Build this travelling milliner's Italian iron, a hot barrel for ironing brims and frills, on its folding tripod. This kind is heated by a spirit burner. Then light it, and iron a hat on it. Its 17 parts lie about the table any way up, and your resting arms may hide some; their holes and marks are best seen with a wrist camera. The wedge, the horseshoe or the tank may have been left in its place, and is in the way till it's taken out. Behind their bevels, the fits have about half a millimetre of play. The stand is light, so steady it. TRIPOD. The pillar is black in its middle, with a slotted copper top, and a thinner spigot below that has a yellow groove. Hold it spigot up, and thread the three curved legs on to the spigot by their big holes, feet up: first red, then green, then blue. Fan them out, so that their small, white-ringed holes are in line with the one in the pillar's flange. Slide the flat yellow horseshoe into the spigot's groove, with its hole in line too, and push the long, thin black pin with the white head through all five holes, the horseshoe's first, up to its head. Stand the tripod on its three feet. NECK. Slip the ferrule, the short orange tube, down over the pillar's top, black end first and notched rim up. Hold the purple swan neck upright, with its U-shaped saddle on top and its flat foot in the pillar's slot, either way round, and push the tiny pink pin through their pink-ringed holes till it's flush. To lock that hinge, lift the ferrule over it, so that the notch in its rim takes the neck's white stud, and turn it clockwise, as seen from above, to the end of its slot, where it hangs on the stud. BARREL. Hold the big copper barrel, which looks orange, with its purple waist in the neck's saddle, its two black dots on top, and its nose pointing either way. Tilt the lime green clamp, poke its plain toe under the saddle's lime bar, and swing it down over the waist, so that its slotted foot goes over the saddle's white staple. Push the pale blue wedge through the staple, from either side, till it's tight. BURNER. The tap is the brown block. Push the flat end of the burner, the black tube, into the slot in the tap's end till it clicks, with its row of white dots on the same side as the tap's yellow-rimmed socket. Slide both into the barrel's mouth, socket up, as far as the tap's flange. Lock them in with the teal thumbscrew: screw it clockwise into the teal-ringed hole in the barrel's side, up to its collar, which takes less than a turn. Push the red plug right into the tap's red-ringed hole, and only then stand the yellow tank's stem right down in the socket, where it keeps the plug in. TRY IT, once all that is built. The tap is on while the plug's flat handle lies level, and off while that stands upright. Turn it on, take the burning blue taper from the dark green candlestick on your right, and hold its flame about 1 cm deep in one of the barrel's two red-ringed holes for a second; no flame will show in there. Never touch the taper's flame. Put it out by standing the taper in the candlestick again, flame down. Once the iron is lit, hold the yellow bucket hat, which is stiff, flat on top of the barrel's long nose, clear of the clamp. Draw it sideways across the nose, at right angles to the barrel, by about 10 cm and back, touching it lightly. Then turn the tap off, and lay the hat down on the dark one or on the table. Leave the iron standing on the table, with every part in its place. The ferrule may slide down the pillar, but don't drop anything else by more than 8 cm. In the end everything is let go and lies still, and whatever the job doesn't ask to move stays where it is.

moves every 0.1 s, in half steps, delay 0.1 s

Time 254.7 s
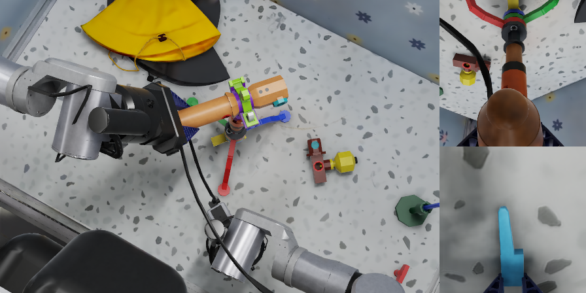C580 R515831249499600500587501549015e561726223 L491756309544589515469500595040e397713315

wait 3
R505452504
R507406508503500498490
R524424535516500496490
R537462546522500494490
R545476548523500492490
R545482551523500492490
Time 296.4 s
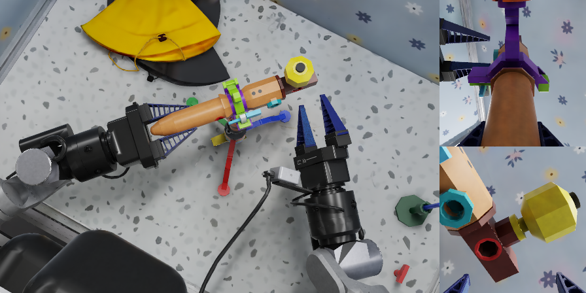C580 R543747316477493597546411504067e573711196 L491754310595494531469499595040e371761248

R495490496497494536500
R498490497497496536500
R497488495497496536500
R495488496497494536500
R495488496499494535500
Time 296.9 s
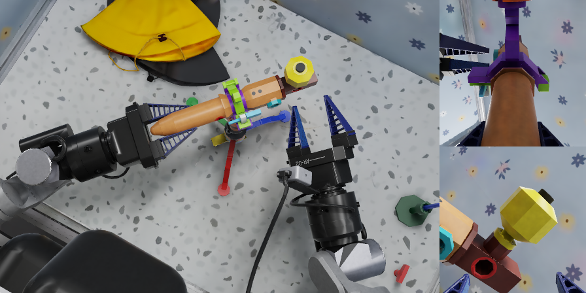C580 R542745315476488596571431509067e573711196 L491754310595494531469499595040e371761248

R498490497499494535500
R495490496497494536500
R497490495496494534500
R494490494497494536500
R497492495497496536500
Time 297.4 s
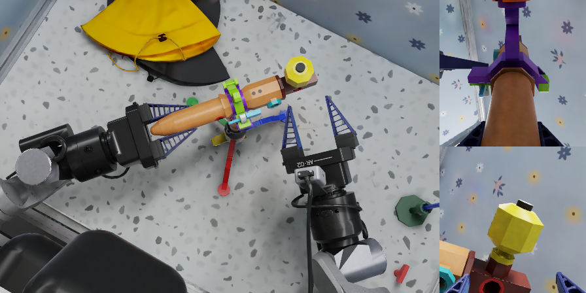C580 R541742314476481595590459515067e573711196 L491754310595494531469499595040e371761248

R495492496497494536500
R494490497497494536500
R495490496497494536500
R494490494498494538500
R496494497500496521500
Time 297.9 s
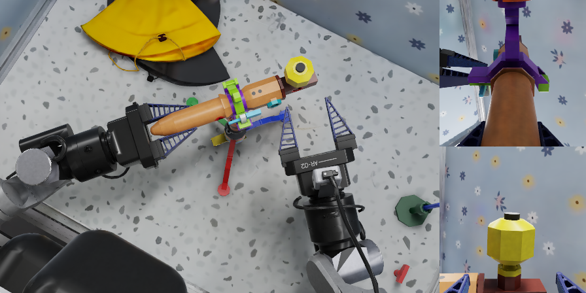C580 R540740313478475594598493521067e573712196 L491754310595494531469499595040e371761248

hold
hold
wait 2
R493492525
R490488543499498498500
R488484544
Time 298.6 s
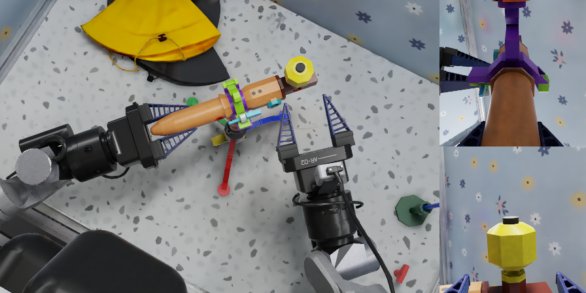C580 R539739316478475594598499522067e573713197 L491754310595494531469499595040e371761248

R496490525
R494492522
R495494524
R495492524
R496494518
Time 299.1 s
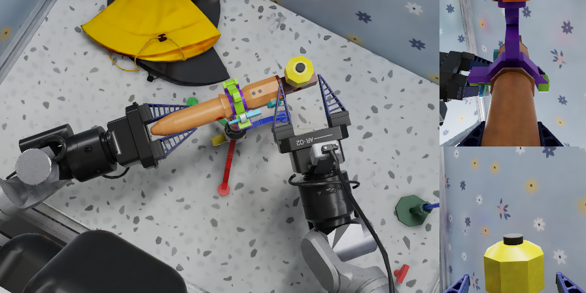C580 R537736323478475594597499523067e572714203 L491754310595494531469499595040e371761248

R497496515
R496496514
R496496514
R496496514
R498496513
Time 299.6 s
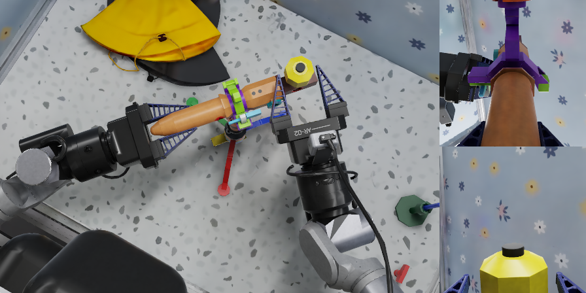C580 R536735327478475594597499523067e571715205 L491754310595494531469499595040e371761248

R499496507501500497460
R499498503501500497460
R498500501499500498460
R498500501500500500460
R500500500500500500460
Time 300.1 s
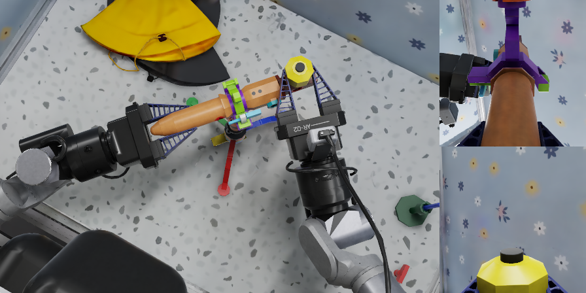C580 R536735328478475594597498523045e571715206 L491754310595494531469499595040e371761248

R500500500500500500460
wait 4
R500486500
R500474500
R498464501
R497464499
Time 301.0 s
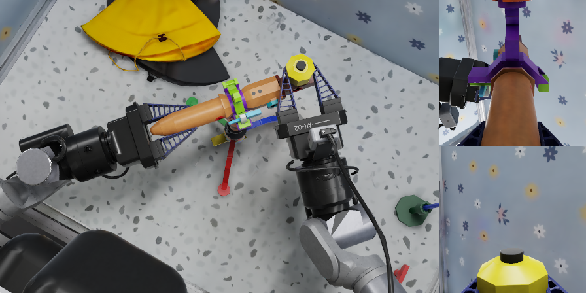C580 R536732328478475594597498522045e572713205 L491754310595494531469499595040e371761248

R497464499
R496466500
R498478501
R498492501
hold
